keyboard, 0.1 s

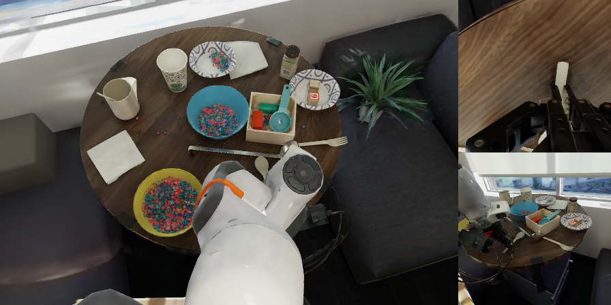R 106 844 304, -4 97 25, -98 2 -22, 9. Camera 861, 0 89 45, 100 0 0

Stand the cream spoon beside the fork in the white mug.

> r12 s2 x9
